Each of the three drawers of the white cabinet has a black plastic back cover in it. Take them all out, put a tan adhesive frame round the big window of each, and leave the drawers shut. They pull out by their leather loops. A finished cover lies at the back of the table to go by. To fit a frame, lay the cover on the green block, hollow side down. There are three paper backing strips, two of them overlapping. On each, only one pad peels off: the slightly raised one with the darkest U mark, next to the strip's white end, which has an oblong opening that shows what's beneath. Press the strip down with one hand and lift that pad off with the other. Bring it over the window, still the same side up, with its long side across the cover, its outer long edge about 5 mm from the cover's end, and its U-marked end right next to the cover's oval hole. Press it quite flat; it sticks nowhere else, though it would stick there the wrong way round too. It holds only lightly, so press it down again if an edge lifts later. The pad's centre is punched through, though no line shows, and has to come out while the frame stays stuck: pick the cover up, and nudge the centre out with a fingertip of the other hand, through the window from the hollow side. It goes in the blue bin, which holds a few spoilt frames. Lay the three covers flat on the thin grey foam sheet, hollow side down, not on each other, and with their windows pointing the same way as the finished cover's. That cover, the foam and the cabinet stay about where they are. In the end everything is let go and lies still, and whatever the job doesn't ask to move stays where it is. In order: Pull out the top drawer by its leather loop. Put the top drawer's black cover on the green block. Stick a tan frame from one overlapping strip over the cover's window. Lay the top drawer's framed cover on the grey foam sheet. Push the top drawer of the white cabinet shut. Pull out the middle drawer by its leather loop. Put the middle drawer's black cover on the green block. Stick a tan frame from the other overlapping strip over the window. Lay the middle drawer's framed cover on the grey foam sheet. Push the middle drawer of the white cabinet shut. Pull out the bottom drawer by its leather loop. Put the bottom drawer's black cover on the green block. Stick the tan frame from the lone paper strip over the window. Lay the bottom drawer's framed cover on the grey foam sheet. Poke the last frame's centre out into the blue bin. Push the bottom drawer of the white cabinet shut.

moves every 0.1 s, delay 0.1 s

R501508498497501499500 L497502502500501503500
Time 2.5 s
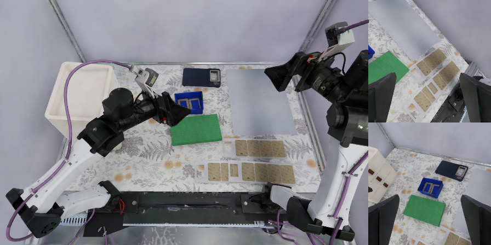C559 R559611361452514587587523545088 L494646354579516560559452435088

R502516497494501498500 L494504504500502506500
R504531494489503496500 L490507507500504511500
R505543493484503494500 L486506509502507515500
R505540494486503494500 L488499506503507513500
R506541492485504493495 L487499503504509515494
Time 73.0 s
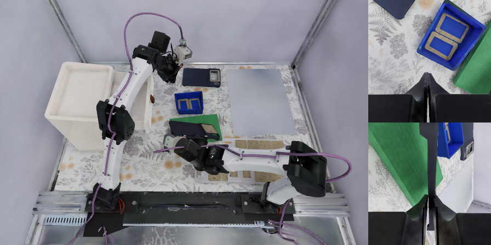C559 R507701357474553581528424559010 L485692417549579537558502418000

R515446515506513532492
R516451516506513532492
R516455518506513532492
R517460519506514532492
R516463520505514533492
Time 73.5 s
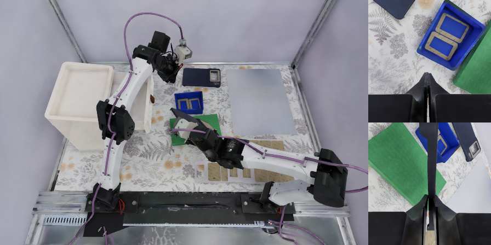C559 R509691359463548580556442560010 L485692417549579537558502418000

R515465523504513533492
R514464526504513534492
R514464529503512535492
R512464530502511535492
R511465533501510534492
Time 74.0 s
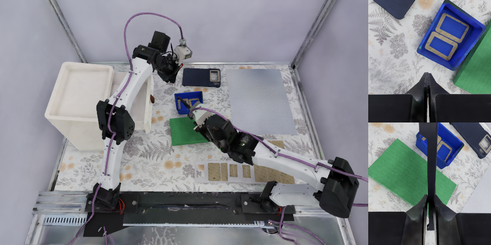C559 R513689365456543579576471559010 L485692417549579537558502418000

R510465535500508534492
R509466537499507533492
R508467539498506532492
R505469541497505531492
R503468543497503531492
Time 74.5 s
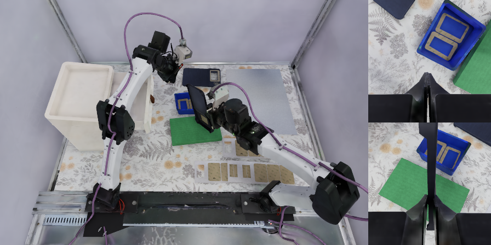C559 R517688374448541575583504555010 L485692417549579537558502418000

R501463546499503531492
R500458548501503531492
R499458548502503531492
R500461548502503530492
R501465549502503529492
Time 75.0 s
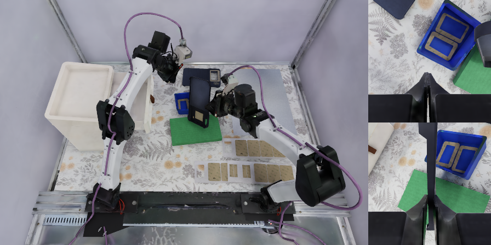C559 R518691386436540566576543548010 L485692417549579537558502418000

R501467551503503529492
R501470552503504528492
R501472552504504528492
R502473552504505528492 L503504497500502501500
R503473553504505528492 L506508493499504501500
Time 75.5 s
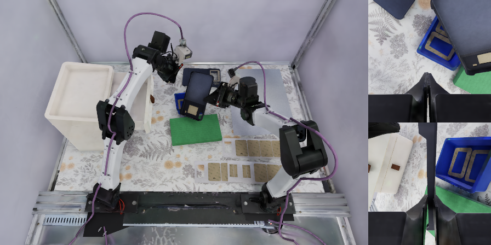C559 R517697398425531558557574534010 L485692417549579537558502418000

R504473552505505526492 L511514488498507502500
R504472549506506524492 L513517485497510502500
R505469542509506520492 L516514485498511502500
R505470533512507514492 L516511487499510501500
R506472527515507509492 L512510488499509500500
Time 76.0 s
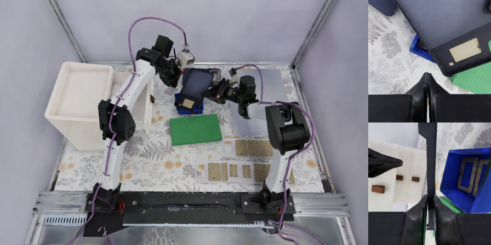C559 R515703410417518553532593518010 L488696413548582531552501415000

R507474524516508506492 L509510490498507500500
R508476524516509504492 L508506492499507499500
R509478525516510503492 L509502494500506499500
R510478525516510502492 L510503493499506499500
R510479525516510501492 L510505492499506499500
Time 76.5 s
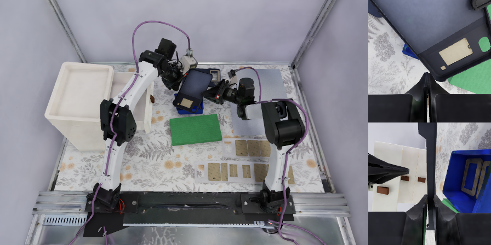C559 R515705411416514552527595517010 L488699412548583528549501413000

R511480524516510501492 L509506492498506499500
R510478524516510501492 L508506492498505499500
R510476524516510501492 L507505493498504499500
R510474523516511500492 L506505494498504499500
R510472523517511500492 L505505494498503499500
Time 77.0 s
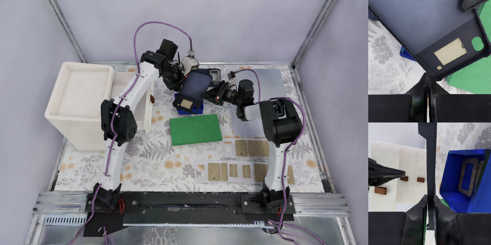C559 R515708411415513551525595517010 L490699411549583526546501411000

R510471523517511500492 L505505494498503499500
R510472523517511500492 L505505495498503499500
R510474522515510500492 L504503496499503499500
R509478519513510499492 L504501497
R507483515510508499492 L502501499
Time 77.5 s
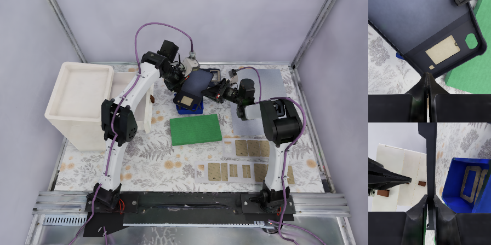C559 R516704414417509554525594523010 L491700410550583524544499410000

R505489510507506499492
R503491505504504499492 L500498501
R501493502502502500492 L500498501
R500494500 L500498501
R499495499
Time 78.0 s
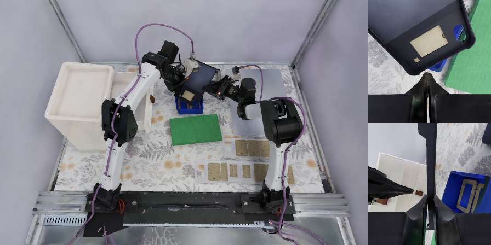C559 R517702417420506560528592528010 L491701409551583523543499410000

R499497498
R499500498
R499501498
R499502498
R499502499
R499502499
R499502499
R499502499
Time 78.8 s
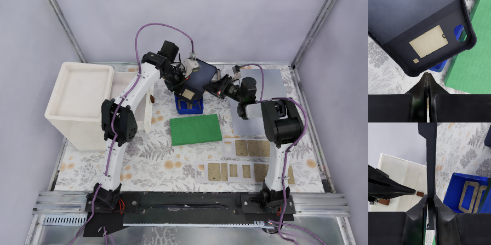C559 R517700417421505561528592529010 L491700409551583523543499410000

R499502499
R500502499
R500502499
R500502499 L507508503
R499502499 L515515505
R500502499 L514514504
L516521506
L514527508498498501500
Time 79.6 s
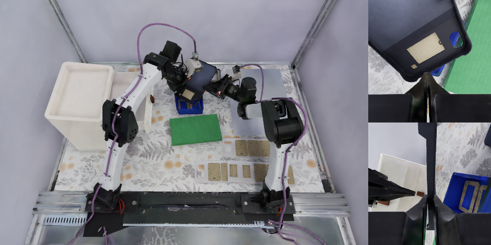C559 R517700417421505561527592528010 L495700409553582524541500409000

L510529510497497502500
L509533510497497503500
L507535510496497503500
L507531510497497503500
L505527510498497502500
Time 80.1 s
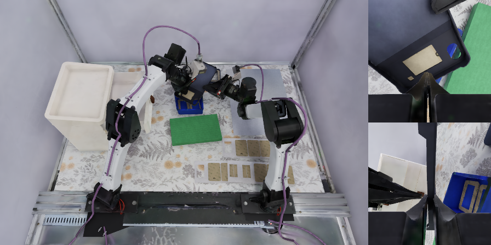C559 R517700417421505561527592528010 L498703410553581524541500409000

L504526510498497502500
L505525510498497502500
L504528509497497503500
L505531508497497503500
L504529508497497503500
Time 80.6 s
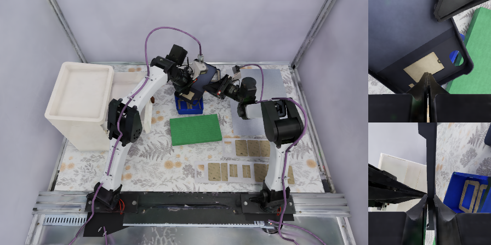C559 R517700417420505560527592528010 L500706411554581524541500409000

L503523508498497503500
L501522507498497503500
L500522507497497503500
L500522506497497503500
L500522506497497503500
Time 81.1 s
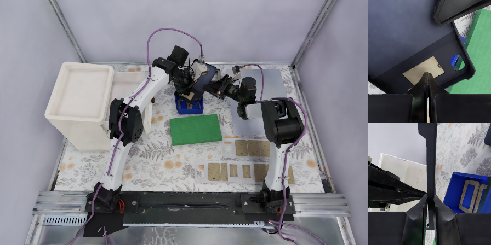C559 R517700417420505560527592528010 L501707412553581524541500409000

L500519505497497503500
L500511503
L500502502
L500496500
L500494499
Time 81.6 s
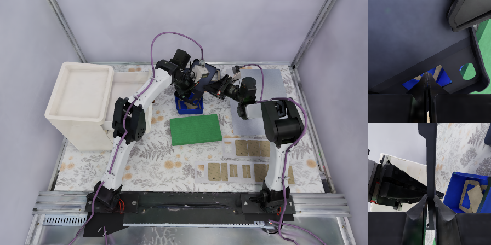C559 R517700417420505560527592528010 L501713413550583523544499410000

L500495499
L499497498
L499497498
L499498498
L499498498
L499498498
L499498498
L494490495
L489482493
L482470489501501501514
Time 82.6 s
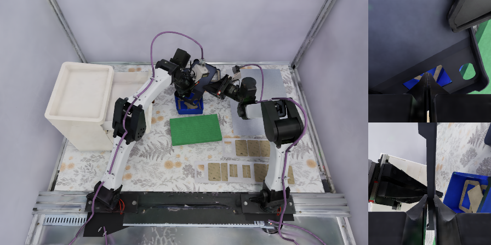C559 R517701417420505560527592528010 L501713413550583523544499410000

L477459485502502502506
L474454484502502502505
L470460481504504510504
L469469480505506517508
R500490501 L470475479507508524516
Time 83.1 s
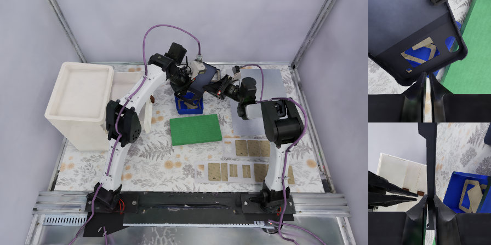C559 R517701417420505560527592528010 L495701407548585523542501409009

R500480501 L471478477508509527509
R503466501502500497492 L473478474509510529516
R506453503504501495492 L472477474509510529510
R516455506509502489492 L469474477510510529517
R524464510513502483492 L467474480510509530510
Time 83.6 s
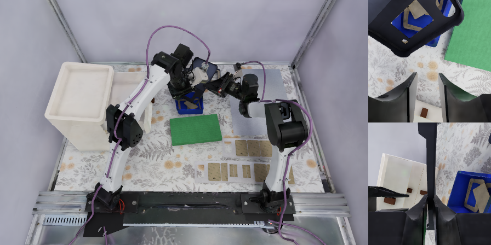C559 R518694416421507561529592527010 L488695399524594526529519406031

R531480510514503478492 L466475481510509530516
R533493510513503474492 L465477480509509531510
R532497509513503473492 L462481481507508530514
R532495509514502472492 L458486482505506529508
R532492509516503472492 L450494488500503525506
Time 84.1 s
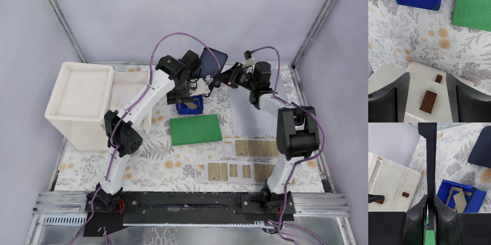C559 R531686419426516566553574541010 L480686390496594535509535407055

R533492511517503472492 L444501494497501522500
R524494509513503478492 L455502498497501516500
R524495510512503479492 L451503500496500513500
R525496511512503479492 L450501501495500511500
R522495510511502482492 L457500500496500509500
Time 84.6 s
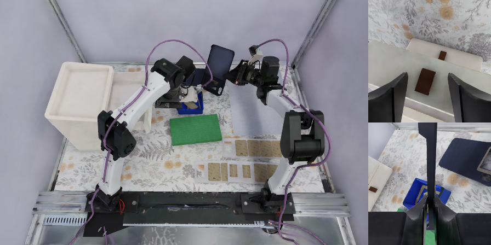C559 R539685421433524570569554548010 L467687388482593532503533405056

R525492512513503480492 L454498502496500509500
R526491513515503479492 L450499501495500509500
R522490512513503481492 L455500500495500509500
R524491514514503480492 L451500500495500509500
R526492515515503479492 L450500500494500509500
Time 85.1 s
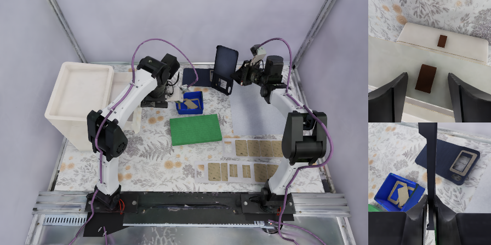C559 R548688424440529575580531552010 L452687388476594526503527404056

R523492514514503482492 L456501499495501509500
R526493515515503479492 L452500499494500509500
R527496517515503477492 L449501498494500510500
R522495514513502481492 L459500498495501509500
R524497516513502479492 L461500498495501508500
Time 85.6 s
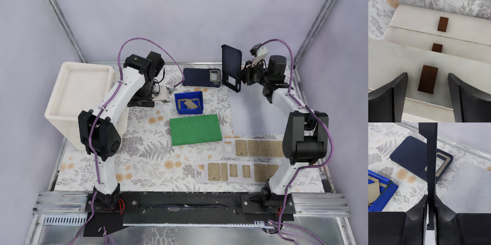C559 R556689427448531580585505553010 L437688388471594520503522402056

R526499518513502477492 L466499498495502507500
R529501521514502473492 L466500498495502506500
R531503523513501471492 L463500497494501505500
R531505526512501469492 L470500497495501505500
R530508528510500468492 L479500497496501504500
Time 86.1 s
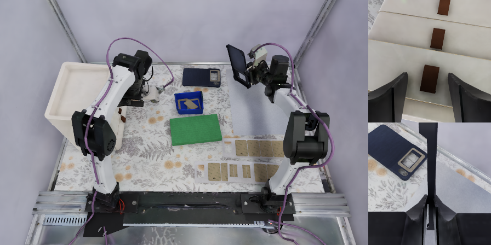C559 R563689431456532584583479551010 L429687389469593517503519402056

R528510527507500468492 L488501496497502504500
R527513525504499467492 L491501495497502504500
R526515523503499467492 L491501495497501503500
R524517522502499467492 L491501496498501503500
R522521521501499467492 L492500496498501503500
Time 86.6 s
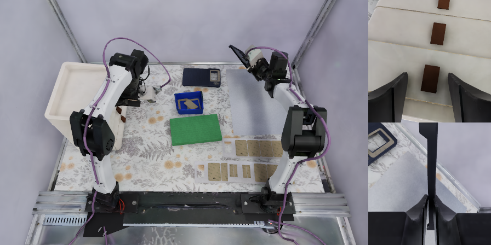C559 R571691438467537587569447549010 L427688389468593516501517402056

R520524520501499467492 L493500497499500503500
R516526520501498467492 L495499499
R515528519501498467492 L497499500
R511529519502498467492
R506527519503497467492
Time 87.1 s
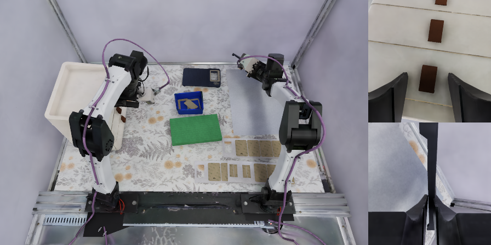C559 R580702443482548586542424551010 L425688388467593515501516401056

R503517517504498475492
R502515516505498477492
R503514514504499480492
R503517513504499481492
R501521510502499483492
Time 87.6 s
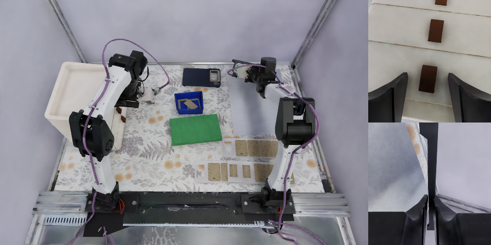C559 R581706447491548587519415548010 L425688388467593515501516401056

R500522508501499486492
R499520507501499487492
R499518508501499488492
R498518507501499488492
R497518507501500489492
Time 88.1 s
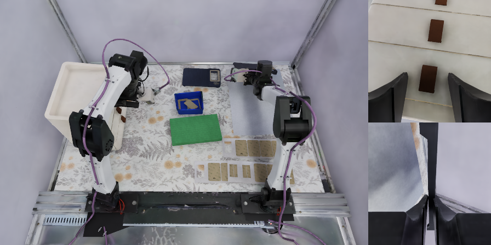C559 R582710448496548588508412548010 L425688388467593515501516401056

R497516505501500492492
R496513504500500495492
R497511503500500496492
R497510504
R497510504
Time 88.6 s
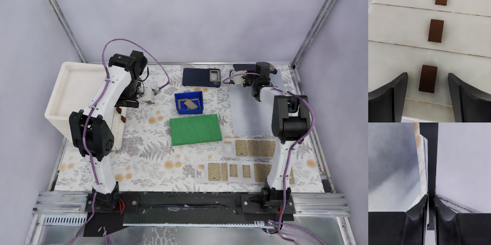C559 R583712449499547588501412547010 L425688388467593515501516401056

R496510503
R497507502
R498500501
R500496501
R501495501
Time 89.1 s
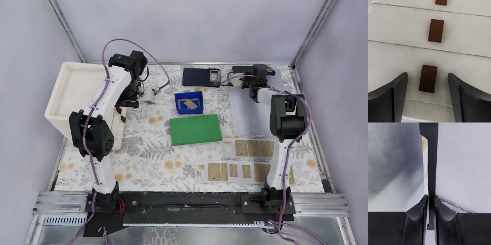C559 R581715449500548588500412548010 L425688388466593515501517401056

R501496501
R500497501
R500497501
R500497501
R500497501
R500497500
R501497500
R500506501 L508504500499500500494
R500515501 L517508500499500500494
R500520500500500501504 L517523500497501500492
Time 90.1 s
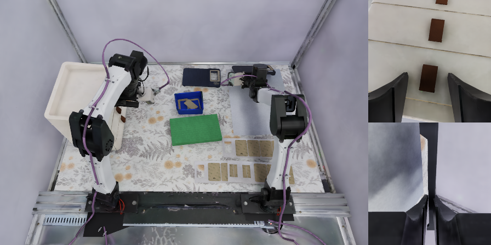C559 R582715450500547588500412547010 L425687388466593516501517401053

R500527498 L517539499493501499500
R500529495 L516546498491501497500
R500530491497500500508 L513550500491501496500
R500529489496500500500 L512552501491502495500
R500528489495500500514 L508549501492502494493
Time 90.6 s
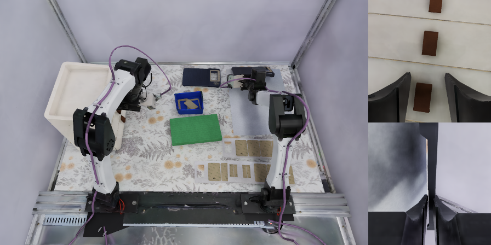C559 R582719450500546589500411546010 L425695387461591512500513401047

R500528490493500500500 L504544502493502494493
R500531489491500500500 L505535502494501494495
R500534488489500500492 L506527502494501494500
R500535487487500500495 L507521500494501495500
R500536487486500500500 L507520499493502495500
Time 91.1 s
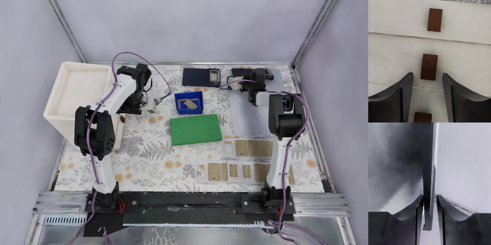C559 R582722449500548588500412548019 L424703388462592511500512401041

R500533488488500501505 L507519498493502496500
R500528491490500501500 L507519498493502496500
R500522493492500501506 L507518498494501496460
R500519494494500501500 L507513497496501496460
R500518495494500501505 L515505498498500495474
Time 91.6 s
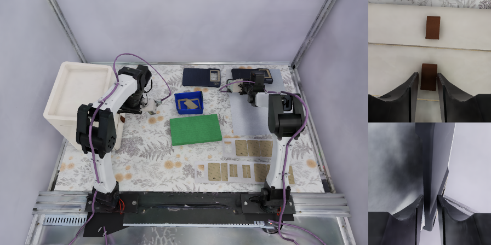C559 R582727447500553585499415553023 L424706387463593507499507400021

R500518495495500501500 L523503499499500494480
R501514488495500500500 L537503499499500492480
R501507482496500500500 L550502499499500490480
R501500476496500500500 L563501499500500488490
R501495471497500500500 L569500498500499485490
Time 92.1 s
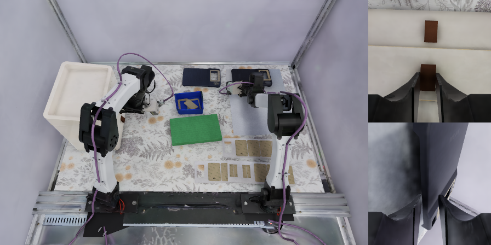C559 R582731445500557582499418557026 L429706387463593506499506400021

R501490477 L554501498500499487490
R501486477 L553500497500498486490
R500483478 L554500497500498487490
R500486479 L548500498501497488490
R500476480 L552499498501497488490
